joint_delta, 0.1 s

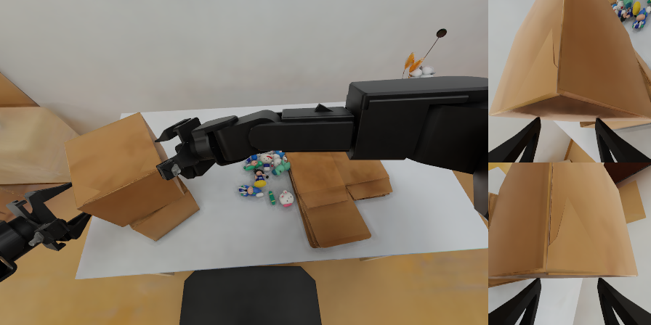R joints -61 11 95 -91 -5 15 13, 469 189 278, 14 86 -48, 58 33 75, 60. L joints -27 -84 -40 114 2 33 6, 379 348 258, 81 -42 -41, -56 -35 -75, 59. Torso joints 14. Base. Camera 220 24 672, 50 0 -87, 0 -100 0

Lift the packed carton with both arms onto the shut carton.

R499508501497500501482499 L482483496499521538536501
